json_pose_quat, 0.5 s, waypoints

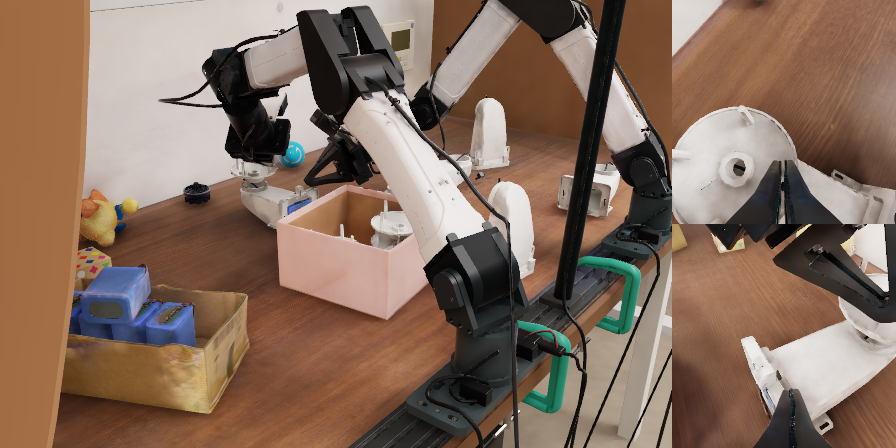R 479 2 84, 46 78 -43, 87 -50 2, 0. L 560 25 107, 36 -60 -72, -86 -50 -1, 3. Camera -289 807 480, 61 -69 -40, -75 -66 -1
{"right": {"position": [0.479, 0.002, 0.084], "rotation": [0.262, -0.729, -0.426, -0.467], "gripper": 0.000}, "left": {"position": [0.560, 0.025, 0.107], "rotation": [0.183, 0.802, -0.463, 0.329], "gripper": 0.003}}

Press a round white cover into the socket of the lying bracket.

{"right": {"position": [0.468, -0.001, 0.050], "rotation": [0.268, -0.751, -0.421, -0.433]}, "left": {"position": [0.551, 0.028, 0.069], "rotation": [0.189, 0.818, -0.457, 0.293], "gripper": 0.000}}
